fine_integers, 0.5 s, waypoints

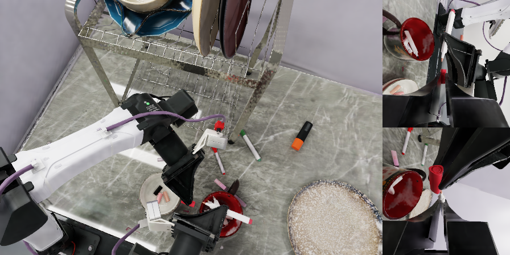R 205 -63 187, 94 -7 -32, 33 7 94, 11. L 209 5 192, -46 -81 -36, -48 -12 87, 11. Camera 169 -9 760, 32 11 -94, 33 -94 0
20479,-6293,18702,14117,14377,9299,1070,20914,504,19220,17553,-8325,-958,1097

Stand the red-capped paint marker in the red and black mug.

20419,-7025,19312,13670,14246,9081,0,20811,1220,19118,17813,-8014,-1211,0
